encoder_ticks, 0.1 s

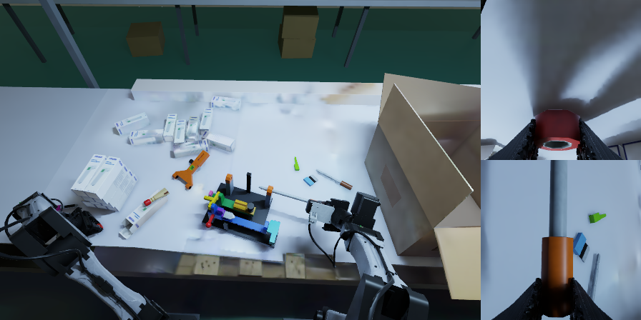R joints -19 79 39 -6 -32 -92, 360 -259 118, 73 30 -61, 68 -20 71, 20. L joints 55 136 106 -68 24 -73, 296 537 15, 25 -33 -91, 78 63 -1, 27. Camera -53 -8 872, 62 3 -78, 4 -100 -1
1834,2950,2496,1983,1683,1002,20,2673,3590,3260,1272,2316,1219,27

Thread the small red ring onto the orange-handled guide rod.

1834,2950,2496,1983,1683,1002,0,2672,3592,3263,1275,2322,1218,0
